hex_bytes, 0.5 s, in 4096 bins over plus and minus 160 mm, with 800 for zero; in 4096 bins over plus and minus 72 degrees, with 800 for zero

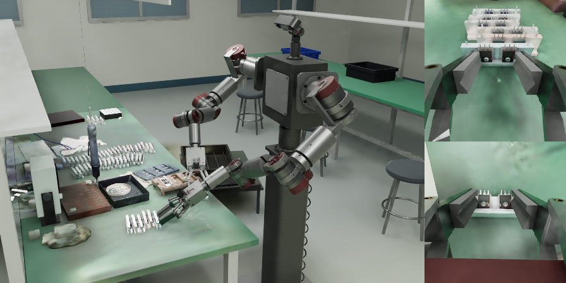R -64 846 1670, 5 80 -60, -100 0 -8, 44. L -196 849 1477, -81 53 -24, -28 0 96, 44. Camera 871, 0 34 94, 100 0 0

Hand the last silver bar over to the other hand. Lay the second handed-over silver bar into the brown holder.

8F783A59E78080F8A4A387E58CD5B7830768739A25
